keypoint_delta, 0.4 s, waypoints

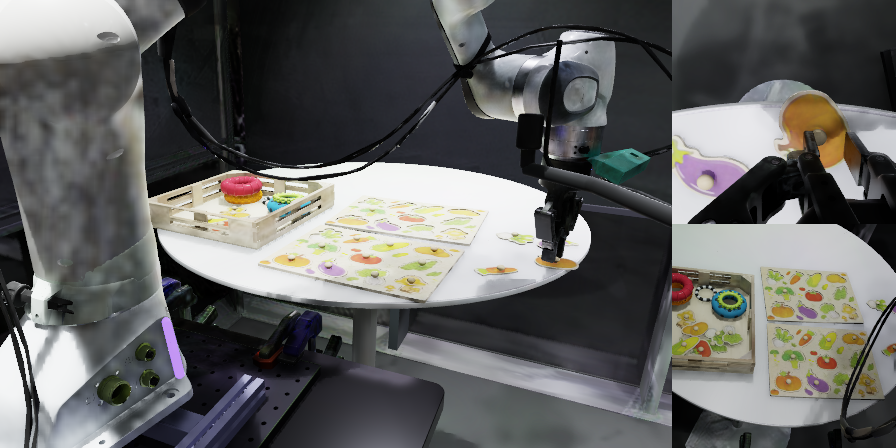R 365 347 843, -1 100 -1, -69 -2 -72, 27. Camera 371, 0 33 94, 100 0 0

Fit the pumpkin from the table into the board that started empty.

R508506503498500499504501505
